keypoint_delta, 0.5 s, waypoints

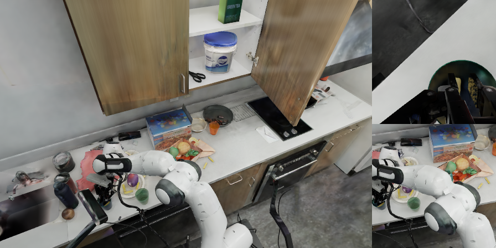R -460 1171 577, -22 81 -54, -93 0 38, 20. Camera 1251, 0 70 71, 100 0 0

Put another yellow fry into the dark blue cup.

R527444521510512515502512521
